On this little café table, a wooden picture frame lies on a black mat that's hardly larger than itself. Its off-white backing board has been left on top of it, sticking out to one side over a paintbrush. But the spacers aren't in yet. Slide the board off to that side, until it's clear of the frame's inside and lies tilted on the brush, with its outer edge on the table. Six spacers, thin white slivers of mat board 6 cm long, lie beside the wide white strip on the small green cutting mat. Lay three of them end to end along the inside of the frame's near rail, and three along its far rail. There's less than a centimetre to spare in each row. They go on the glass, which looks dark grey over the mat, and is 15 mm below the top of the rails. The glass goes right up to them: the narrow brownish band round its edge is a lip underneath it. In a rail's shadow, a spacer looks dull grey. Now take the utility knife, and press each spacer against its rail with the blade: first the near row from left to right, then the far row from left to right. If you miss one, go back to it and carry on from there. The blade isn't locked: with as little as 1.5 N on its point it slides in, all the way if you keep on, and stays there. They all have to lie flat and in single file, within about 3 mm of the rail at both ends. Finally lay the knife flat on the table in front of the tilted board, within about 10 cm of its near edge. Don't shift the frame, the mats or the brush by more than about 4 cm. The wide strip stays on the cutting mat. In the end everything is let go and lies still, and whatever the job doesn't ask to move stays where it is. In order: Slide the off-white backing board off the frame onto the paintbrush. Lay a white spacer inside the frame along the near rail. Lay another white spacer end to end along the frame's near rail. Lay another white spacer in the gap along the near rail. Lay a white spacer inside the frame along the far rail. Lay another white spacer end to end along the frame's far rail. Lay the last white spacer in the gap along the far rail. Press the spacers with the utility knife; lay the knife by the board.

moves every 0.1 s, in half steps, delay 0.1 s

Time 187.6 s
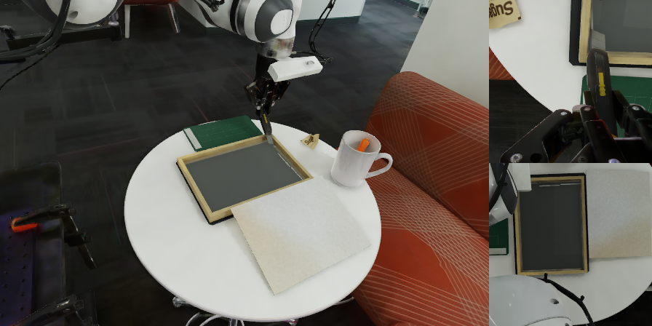C542 R522618432499600499415499448025e448512346

hold
hold
hold
hold
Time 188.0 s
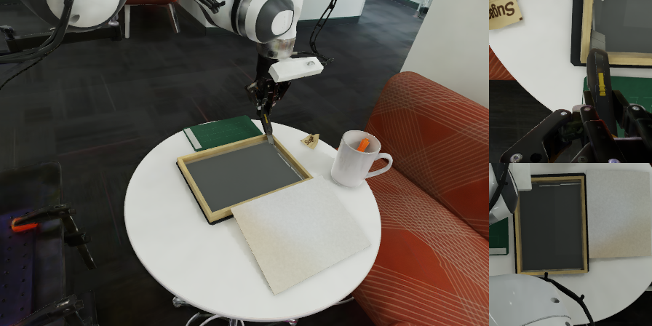C542 R523618432499600499415499448025e448513346

hold
R496492501
R494484499500502500490
R492478498500510500490
R493472497500516500490
R489480495500518500490
R487486494500518500490
R487494494498514501490
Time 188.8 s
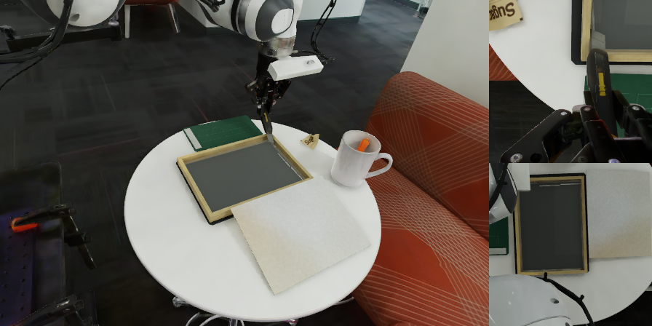C542 R523617433499600500413499451025e448513346

R487498494498512501490
R487498494498510501490
R487498494500508500490
R487498494500508500490
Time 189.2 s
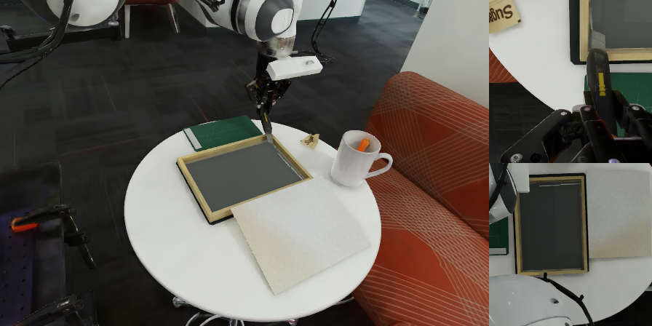C542 R523617433499600500412499453025e448513346

R488496493500508500490
R489496495500508500490
R489494495500508500490
R489494495500506500490
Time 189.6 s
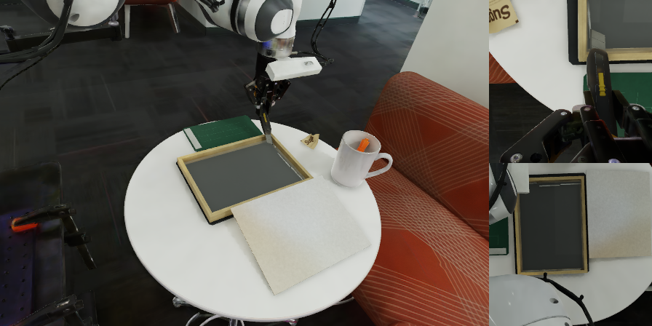C542 R522617432499600499411499453025e448513346

R492494496
R498492497
R501492497
R502494499
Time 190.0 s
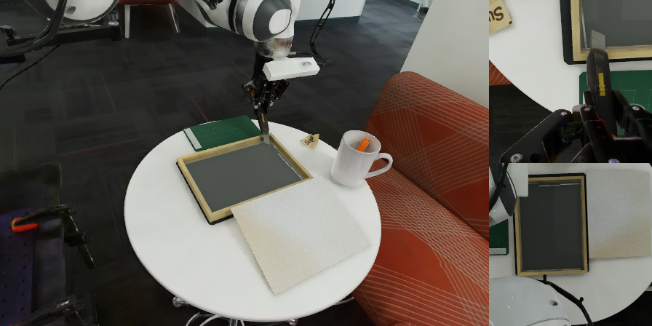C542 R521617432499600499410498456025e448511346

hold
hold
R499504503
R501504502
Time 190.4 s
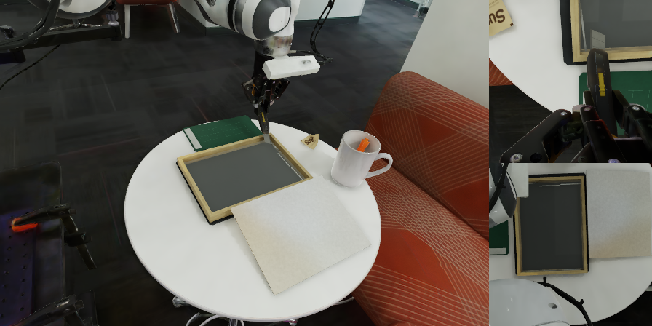C542 R521616431499600499410499456025e448510345

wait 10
R502502503
R502504503
R502506503
R502508503
R502510503
R502510503
R502508503
R504506502
R504504502
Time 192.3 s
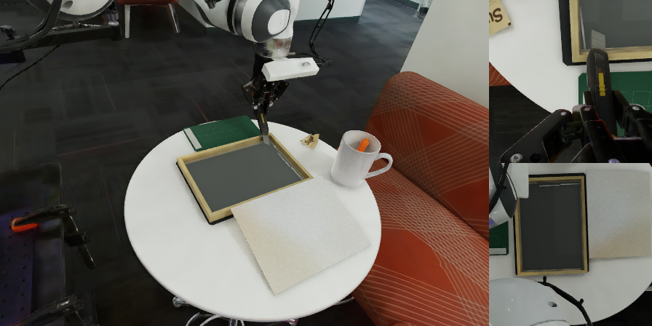C542 R521618432499600499410499456025e448511346

R504502502
R504502502
hold
hold
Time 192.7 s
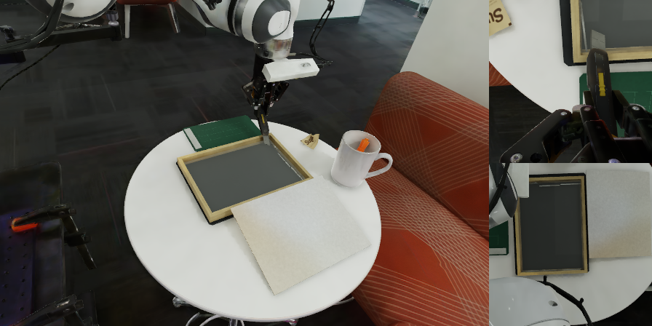C542 R521618432499600500410499456025e448511346

hold
hold
hold
R500502500500492500490
R499502498500486500490
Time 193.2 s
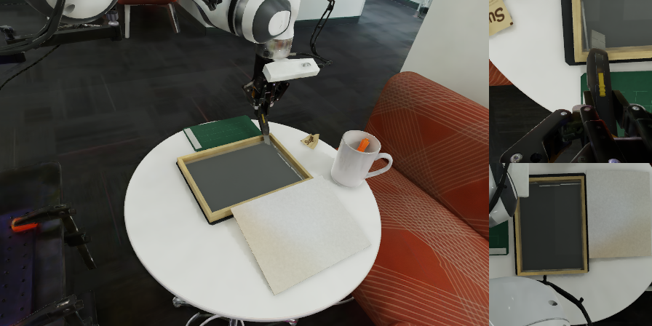C542 R521618432499600500410499456025e448511346

R499502498500480500490
R499502498500476500490
R499502498500474500490
R500500500500474500490
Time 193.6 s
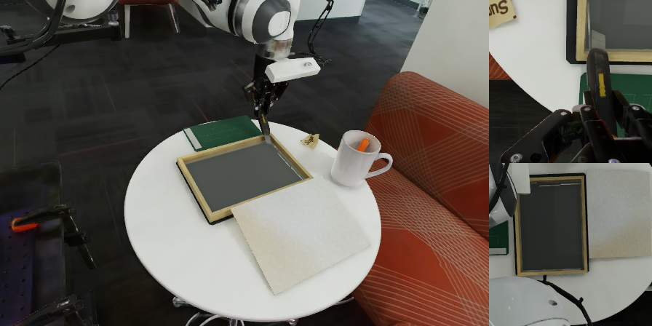C542 R521618432499600500415499447025e448512346

R500500500500482500490
R501500497500488500490
R501498497500492500490
hold
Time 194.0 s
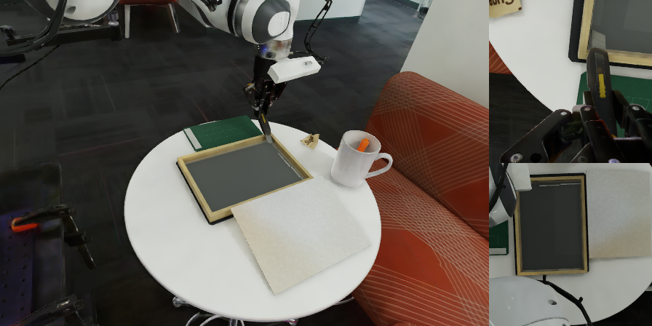C542 R521618432499600500419499442025e448512346

hold
hold
hold
R501498497
